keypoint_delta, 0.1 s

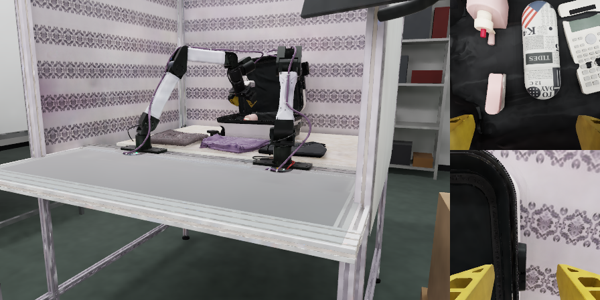R 373 -31 1879, 36 -10 93, 91 -16 -37, 45. L 93 139 1787, 28 86 42, 83 1 -56, 74. Camera 312, 0 20 98, 100 0 0

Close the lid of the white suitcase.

R505522520500512499492512505 L459460517524476506539488509
